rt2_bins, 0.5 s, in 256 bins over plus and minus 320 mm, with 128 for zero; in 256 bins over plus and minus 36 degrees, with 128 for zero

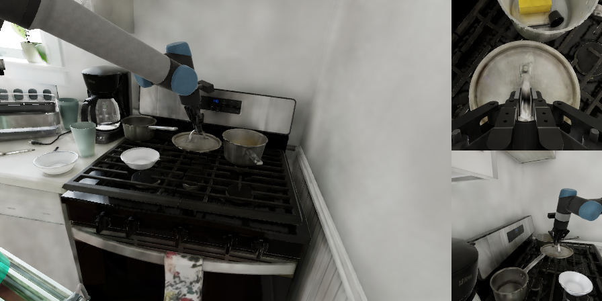R 621 -387 180, 18 -24 -95, -80 -60 1, 12. Camera -242 -554 498, 91 5 -42, 11 -99 11

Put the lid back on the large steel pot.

0 128 128 137 128 128 128 255
